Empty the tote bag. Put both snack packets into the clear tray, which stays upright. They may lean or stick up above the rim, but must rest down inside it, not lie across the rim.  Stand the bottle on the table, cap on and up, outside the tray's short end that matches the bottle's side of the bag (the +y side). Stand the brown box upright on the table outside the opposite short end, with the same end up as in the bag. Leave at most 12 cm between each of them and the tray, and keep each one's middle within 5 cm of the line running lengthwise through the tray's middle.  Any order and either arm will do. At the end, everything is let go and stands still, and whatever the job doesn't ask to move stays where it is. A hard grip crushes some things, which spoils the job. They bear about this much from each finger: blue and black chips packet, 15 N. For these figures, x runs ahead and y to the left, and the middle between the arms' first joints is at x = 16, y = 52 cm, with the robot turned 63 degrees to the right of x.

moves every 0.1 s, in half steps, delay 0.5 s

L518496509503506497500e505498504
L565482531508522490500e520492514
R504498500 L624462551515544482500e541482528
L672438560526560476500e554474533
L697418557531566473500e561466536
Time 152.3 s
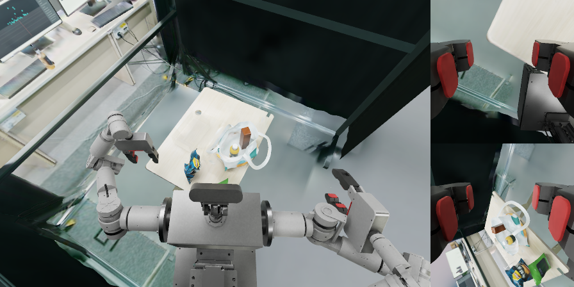C562 R630732323506563577495577437106e661718226 L395800384501600501600499496106e358736354

L700408543533568476500e566460534
L684406527531562480500e564458528
L650420510526550486500e554464520
L590450504518530492500e533476510
L533482504508512496500e509494504
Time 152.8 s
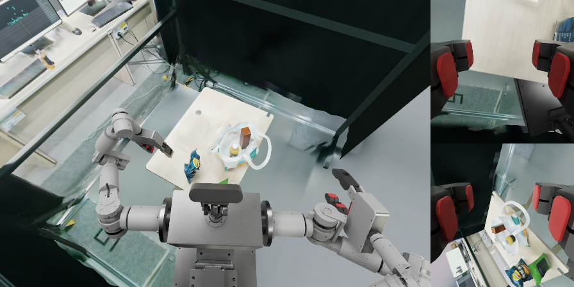C562 R630732323506563577495577437106e661718226 L424789394517598511591488461106e366732359

L503498503
hold
hold
hold
L501502503
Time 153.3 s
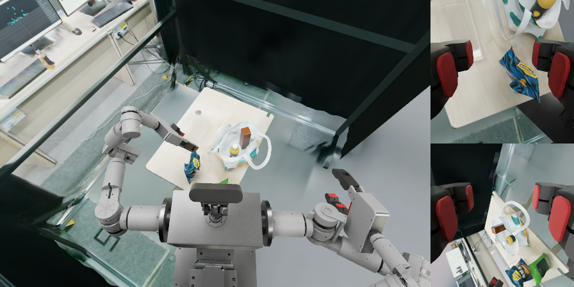C562 R630732323506563577495577437106e661718226 L462769398538590520563491423106e380724365

L518508504501504498500e504508501
L559522509505514493500e516530502
L610538516510526485500e530558501
L653546519515536478500e540582496
L677548513521540474500e549596489
L683542507528542472500e553602479
L671530505530538473500e551598472
L649512501529530475500e545584470
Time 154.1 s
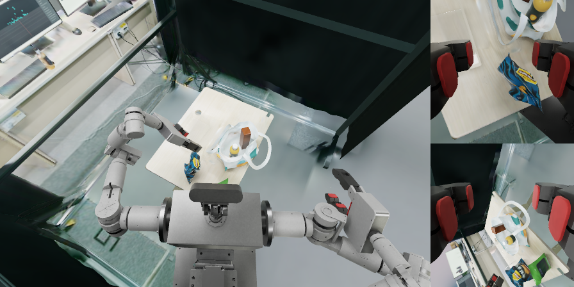C562 R630732323506563577495577437106e661718226 L470773400543588520557491418106e382728365

L613504495525522479500e534566472
L565502497516512487500e519542479
L525498497507504494500e505516491
L504500500
hold
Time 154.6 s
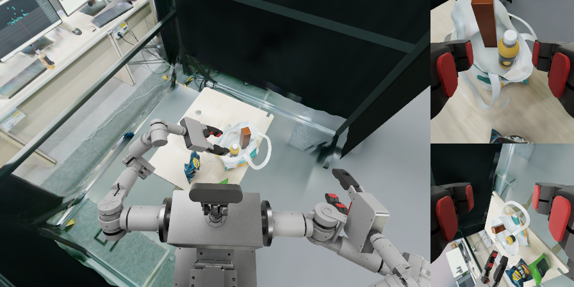C562 R630732323506563577495577437106e661718226 L518782402570569518520505402106e395752361

hold
hold
L505512498500500500495
L508524496500500500495
L507524498500502500489
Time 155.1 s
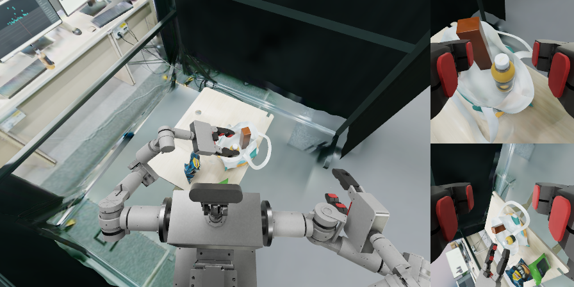C562 R630732323506563577495577437106e661718226 L527783401575563518515510402106e398760357

L506524500500502500489
L506526500500500500489
L506528502500500500489
L506528502500500500510
L506518502
L506520502
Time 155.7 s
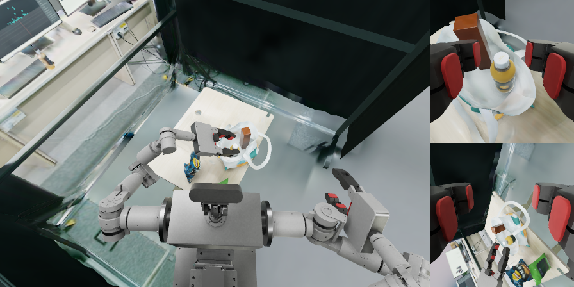C562 R630732323506563577495577437106e661718226 L528786401576563518514511402086e398762356

L506524502500500500510
L504516501
L502504501500500500489
L500500500502500501489
L500500500502500501489
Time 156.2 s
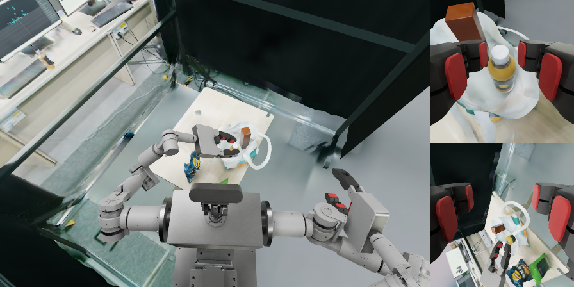C562 R630732323506563577495577437106e661718226 L529793402576563518515511402069e399765354

L499502502500500500489
L499502502500500500489
L501498498500500500489
L500500500500500500492
L499500502500500500496
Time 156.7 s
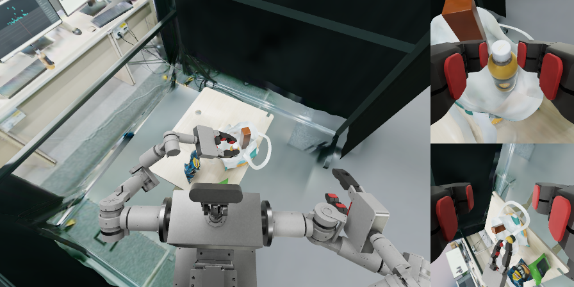C562 R630732323506563577495577437106e661718226 L530796402575563518515511402045e399767353

hold
hold
L501488498500500500505
L502476501
L500472500
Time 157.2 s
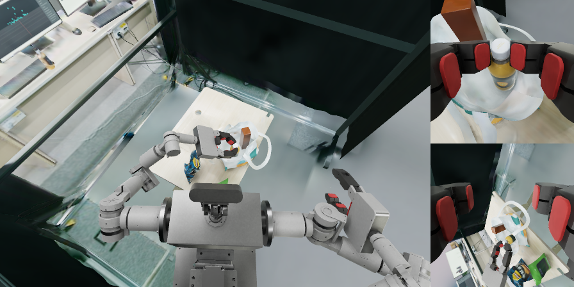C562 R630732323506563577495577437106e661718226 L530797402575564518515511402013e399766353

L500474500
L500476500
L500474500
L500470500
L500470500
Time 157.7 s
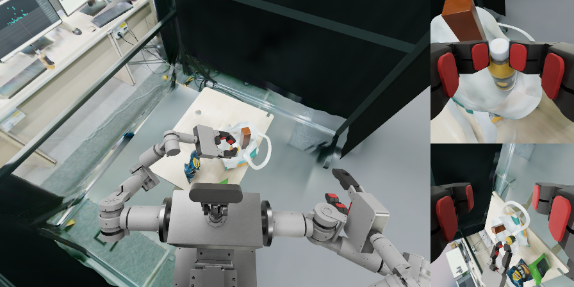C562 R630732323506563577495577437106e661718226 L529794402575564518514511402011e399765354

L500470500
L500470500
L502474501
L497474501
L493474502e491474512
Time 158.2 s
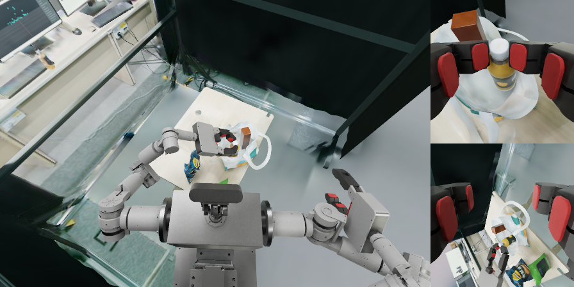C562 R630732323506563577495577437106e661718226 L529787402575564518514511402011e400761357

L493472502e491474514
L494470500
L493472502
L493472502
L493472502
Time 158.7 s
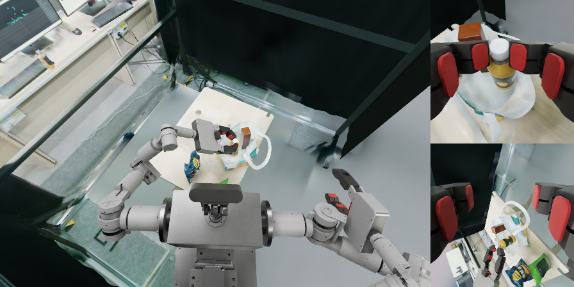C562 R630732323506563577495577437106e661718226 L529779402575564518514511402011e401756360

L496482500
L496482500
L491476501
L489472502
L489472502
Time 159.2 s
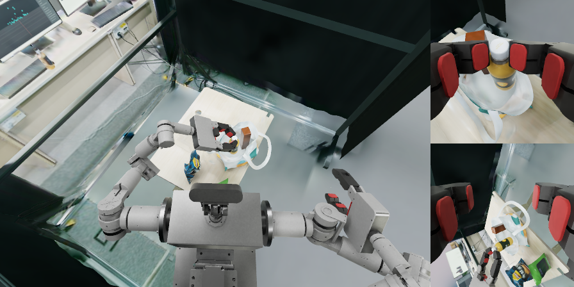C562 R630732323506563577495577437106e661718226 L527773402575564518514511402011e400751362

L490474503
L490474503
L489474502
L493482502
L494482500
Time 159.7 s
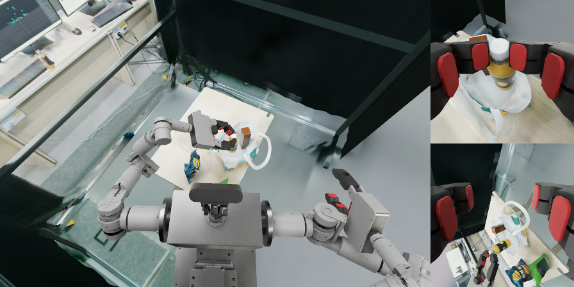C562 R630732323506563577495577437106e661718226 L525766402575564518514511402011e400746363

L491476501
L490472503e512486502
L490472503e514488503
L491474501
L489474500
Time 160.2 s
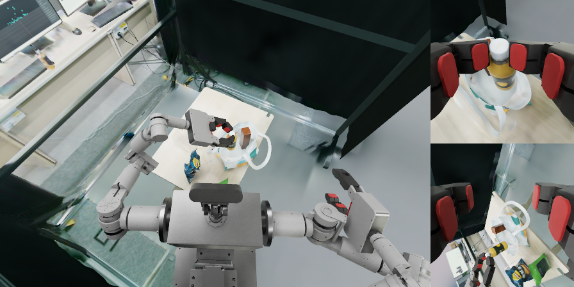C562 R630732323506563577495577437106e661718226 L523761403575564518514511402011e399742365

L489472500
L493482502
L493482502
L491476501e512488502
L489472502e515486501
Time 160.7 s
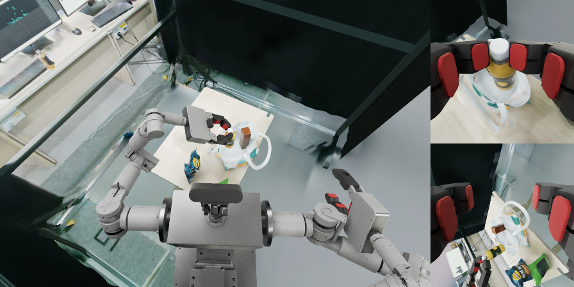C562 R630732323506563577495577437106e661718226 L520754403575564518514511402011e400738366

L491474501
L491474501
L489472502
L493482502
L498494499
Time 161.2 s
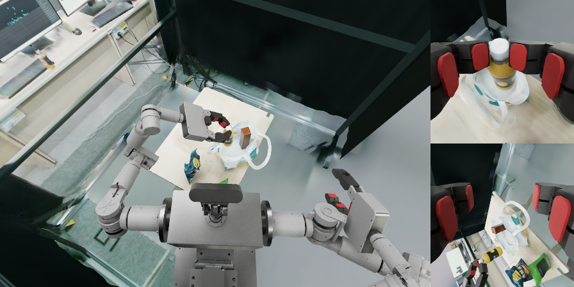C562 R630732323506563577495577437106e661718226 L518748403575564518514510402011e400734366

hold
hold
hold
L474506512497500501500e487500500
L406522535496496505500e452504497
